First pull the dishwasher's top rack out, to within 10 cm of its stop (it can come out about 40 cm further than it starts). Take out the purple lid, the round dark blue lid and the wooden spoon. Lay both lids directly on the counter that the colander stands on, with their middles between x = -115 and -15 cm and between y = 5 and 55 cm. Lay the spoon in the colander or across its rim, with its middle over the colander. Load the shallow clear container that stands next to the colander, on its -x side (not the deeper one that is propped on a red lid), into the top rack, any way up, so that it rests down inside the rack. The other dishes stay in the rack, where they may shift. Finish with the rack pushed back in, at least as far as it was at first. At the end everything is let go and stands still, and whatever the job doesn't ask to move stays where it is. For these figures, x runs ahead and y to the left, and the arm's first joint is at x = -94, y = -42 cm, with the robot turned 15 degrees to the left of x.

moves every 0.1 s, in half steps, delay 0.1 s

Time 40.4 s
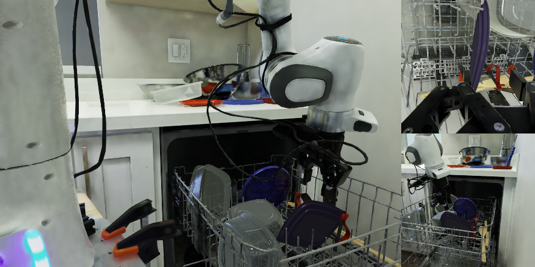C512 R570568400507596528457478588052e503420347

R495486489498508496500
R494488492498508496500
R494490496
R495494498
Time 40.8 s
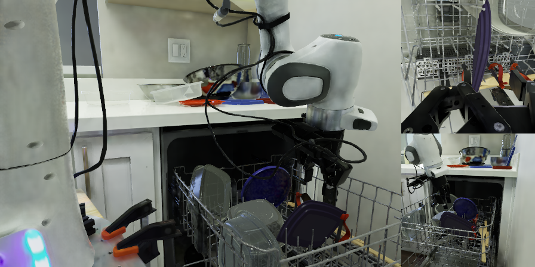C512 R570567398510596527460479589052e501418347

hold
hold
R504504498
R503504501
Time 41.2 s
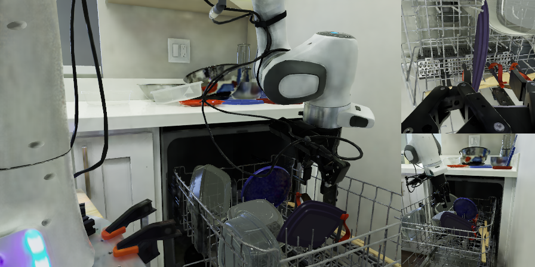C512 R570566398510596526461480590052e500418348

R504504503
R502504504
R502504504
R502504504
R502504504
R502504504
R504528509
R508550516
R511570521
R515576521
